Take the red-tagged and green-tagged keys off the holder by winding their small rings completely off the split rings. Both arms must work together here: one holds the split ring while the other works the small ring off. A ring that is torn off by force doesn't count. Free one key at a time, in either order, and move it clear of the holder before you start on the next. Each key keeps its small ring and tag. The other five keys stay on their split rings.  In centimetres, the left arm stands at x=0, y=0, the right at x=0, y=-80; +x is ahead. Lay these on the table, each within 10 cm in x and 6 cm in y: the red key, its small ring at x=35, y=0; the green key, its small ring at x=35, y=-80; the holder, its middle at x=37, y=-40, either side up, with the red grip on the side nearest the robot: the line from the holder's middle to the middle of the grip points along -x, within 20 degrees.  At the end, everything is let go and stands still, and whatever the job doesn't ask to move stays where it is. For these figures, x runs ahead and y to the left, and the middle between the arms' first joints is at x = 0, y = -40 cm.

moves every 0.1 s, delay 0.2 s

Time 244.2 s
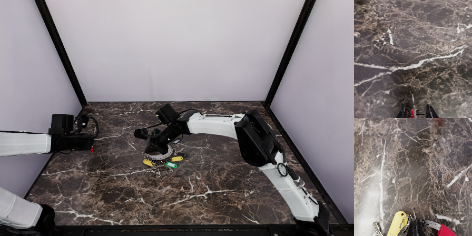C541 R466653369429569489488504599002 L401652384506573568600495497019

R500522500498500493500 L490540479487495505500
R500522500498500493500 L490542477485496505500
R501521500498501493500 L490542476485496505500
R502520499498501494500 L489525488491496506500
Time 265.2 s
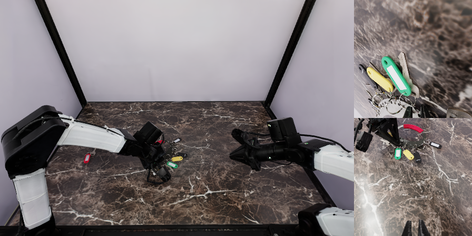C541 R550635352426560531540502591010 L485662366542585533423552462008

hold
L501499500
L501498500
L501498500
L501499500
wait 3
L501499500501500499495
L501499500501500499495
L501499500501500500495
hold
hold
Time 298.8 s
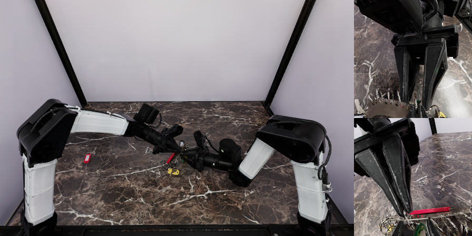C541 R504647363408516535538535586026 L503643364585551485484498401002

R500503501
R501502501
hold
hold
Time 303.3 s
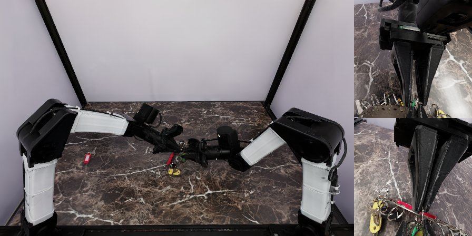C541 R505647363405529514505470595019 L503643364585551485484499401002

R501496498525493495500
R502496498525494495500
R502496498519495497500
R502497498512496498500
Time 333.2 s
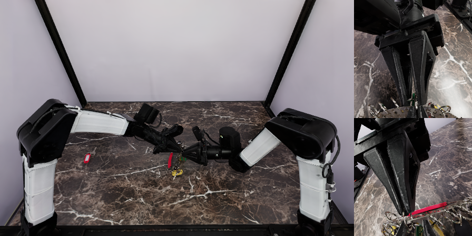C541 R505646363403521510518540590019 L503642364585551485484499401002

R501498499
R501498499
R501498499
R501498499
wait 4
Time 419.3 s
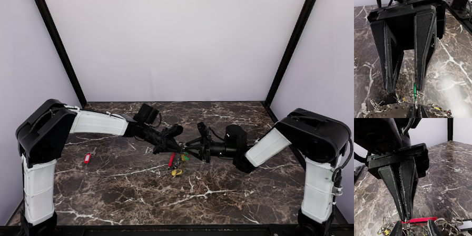C541 R508638365403514519522525594030 L503642364585550486484499401002

R504528485466496501500 L500503499
R504528485474495498500 L500503499
R503528484480495496500 L500502499
R503528484484495494500
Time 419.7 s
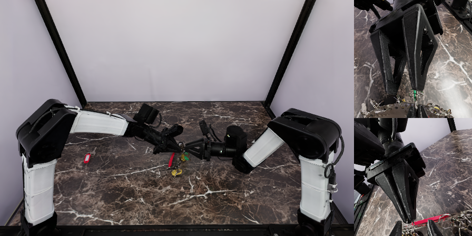C541 R508638365402510515518549585030 L503642364585550486484499401002

R504531485485496493500
R504532485486496493500
R505532486487497493500
R505529488488498493500
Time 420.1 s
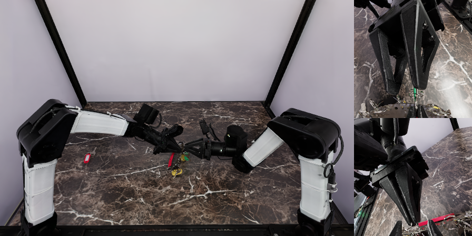C541 R508638365401508513516553583030 L503642364585550486484499401002

R505523490491499494500
R503516493493499495500
R502509496496500497500
R501504498
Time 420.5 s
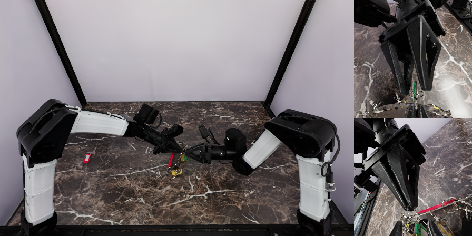C541 R509643362401514510516559579030 L503642364585550486484499401002

hold
R500498501
R499497501
R499496501
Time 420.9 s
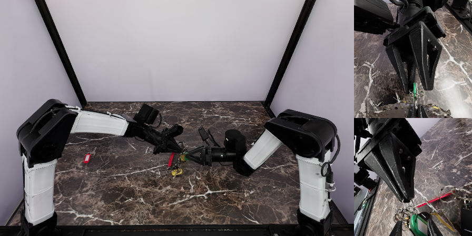C541 R509646361402517509518562576030 L503642364585550486484499401002

R499496501
R499496502
R499497501
R499496501
R499497501
R499497501
R499496501501501494500
R498494500501501487500
R498493500501502481500
R498492501501502478500
R497499502500502475500
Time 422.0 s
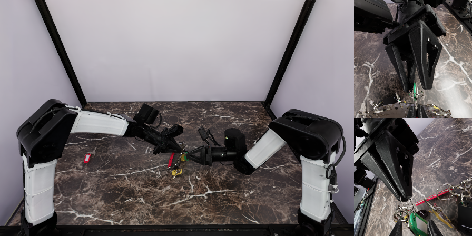C541 R510645361403522511522561576030 L503642364585550486484499401002

R500509500497502472500
R501515499496502477500
R501516498497501484500
R500515498498500490500
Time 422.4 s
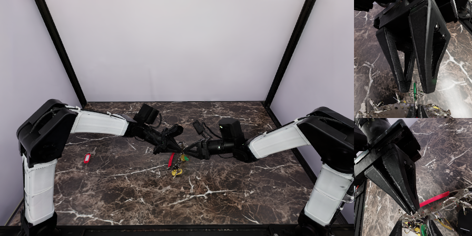C541 R507641362410542513536554576030 L503642364585550486484499401002

R497510500500500494500
R495504502501499497500
R495501503
R496500504
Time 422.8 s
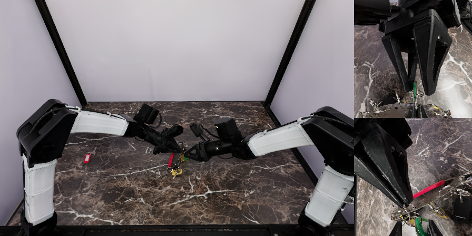C541 R508644361414549513541553574030 L503643364585551486484499401002

R496501504
R496501503
R496501503
R497501503
R498502501
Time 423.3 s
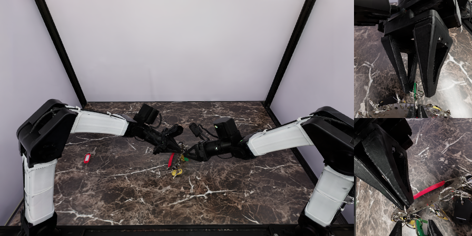C541 R508644362414549513541552575030 L503643364585551485484499401002

hold
hold
hold
hold
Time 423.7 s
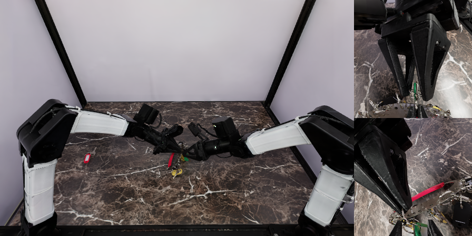C541 R507645362414550513541551575030 L503643364585551485484499401002

hold
R499499499500500500495
R499499499500500500495
R498499499500500500495
R498499500500500501495
R499499500500501500495
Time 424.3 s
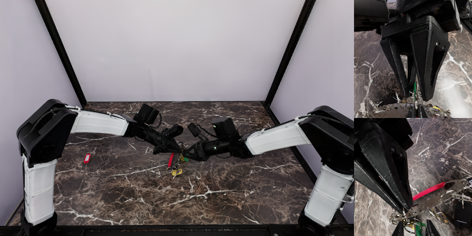C541 R507645362414550512541551576026 L503643364585551485484499401002

R499499500500501500495
R499499500500501501495
R499499500500501501495
R499498500500501501495
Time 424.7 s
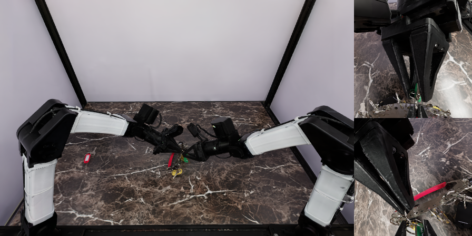C541 R507645361414550513541551576020 L503643364585551485484499401002

R499498500500501501509
hold
hold
hold
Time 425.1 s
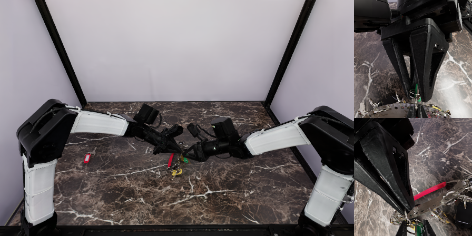C541 R506645361414550513541551576019 L503643364585551485484498401002

hold
hold
hold
hold
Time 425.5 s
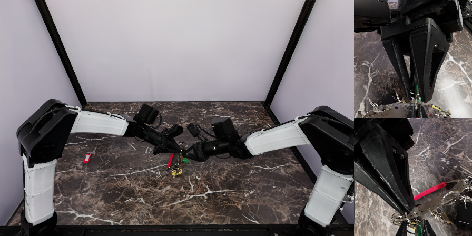C541 R506645361414550513541552575019 L503643364585551485484498401002

hold
hold
hold
hold
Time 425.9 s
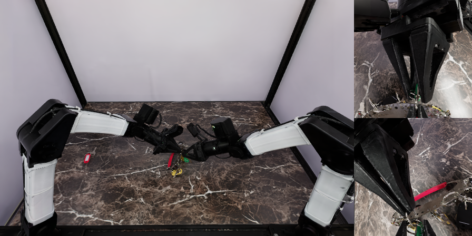C541 R506645361414550513541551575019 L503643364585551485484498401002

R501500500506495503500
R501501499512491506500
R500501499518487508500
R499502497521483509500
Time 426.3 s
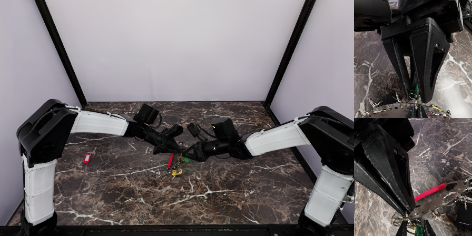C541 R506644361414548514540550576019 L503643364585551485484498401002

R500503499522483508500
R500503497523483507500
R500503496524483506500
R500503495525483506500
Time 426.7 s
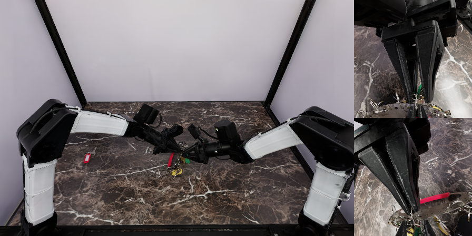C541 R506645361408539511527539588019 L503643364585551486484499401002

R500503495525483505500
R500503494525484505500
R500503493526484505500
R500504494526485505500
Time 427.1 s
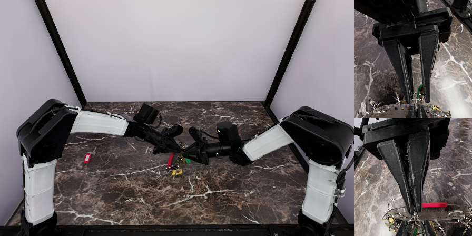C541 R506645362405531507514520597019 L503643364585551486484499401002

R501504495526485504500
R501505494526485504500
R501505494526486503500
R500505494526486503500
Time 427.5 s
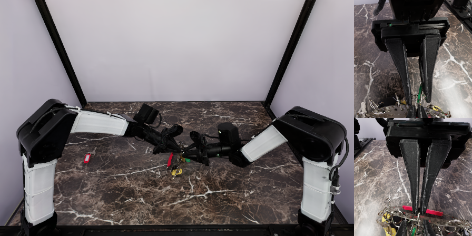C541 R505645362403525504502493600019 L503643364585551486484499401002

R500505494526486503500
R500505493525486502500
R500505494525486502500
R500505496526488502500
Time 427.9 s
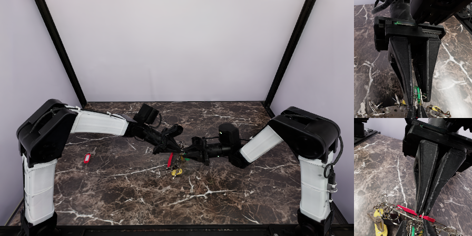C541 R505645362402521501495472596019 L503643364585551486484498401002

R499505496526488502500
R499505495526488502500
R499505495518489501500
R499505494511490500500
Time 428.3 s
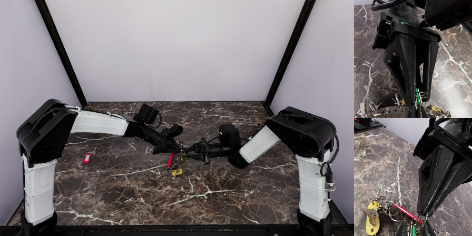C541 R506646362402519500490448585019 L503643364585551485484498401002

R499504493504492500500
R499505493501493499500
R499505493499493499500
R499505493499493499500
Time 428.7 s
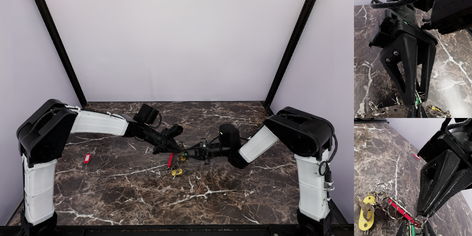C541 R506646362402518500488437577019 L503643364585550485484498401002

R499504493498494499500
R499505493497495499500
R500505494497497499500
R500504496497498499500
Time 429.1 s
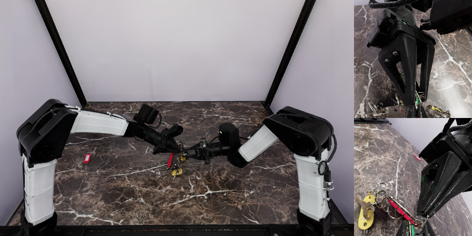C541 R506646362402518497486436576019 L503643364585550485484498401002

R500504497497499499500
R500503498
R500503498 L500499502
R500503499 L500499502
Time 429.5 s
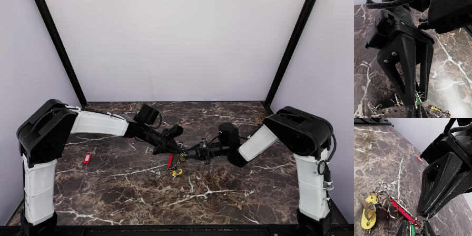C541 R506646362402518495484437576019 L503643363585551485483498401002

R500503499 L500499502
R500503499 L500499502
R500503499 L500499502
R500503499 L500499502
R500502499 L500499502
R500502499 L500499502
R500502499 L500499502
R500502499 L500499502
L500499502
L500499502
L500499502
L500499502
R501502500503499500500 L500499502
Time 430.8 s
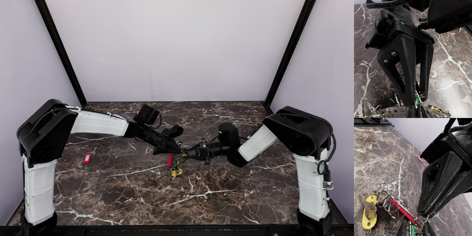C541 R506646362402518494484438576019 L503643363585551485484498401002

R501501501506499500500 L500499502
R501501502509498500500
R501501503511498500500 L500499502
R501501503510498500500 L500498502
R501500503507499500500 L501498502
R501500502505499500500 L500498502
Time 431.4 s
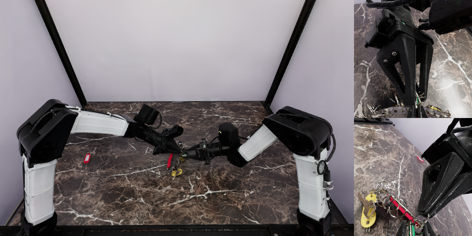C541 R506646362402518495484434573019 L503643363585551485484498401002

R501500502504499500500 L501498501
R501500502503499500500 L501499501
R501500502503499500500 L501499501
R501500502 L501498501
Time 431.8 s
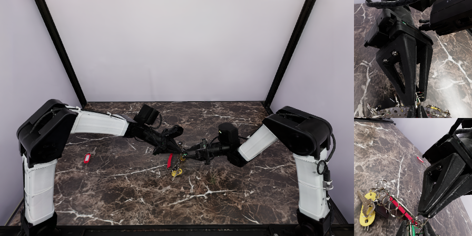C541 R506646362402519495483432571019 L503643363585551485484498401002

L501498501
L501498501
L501498501
hold
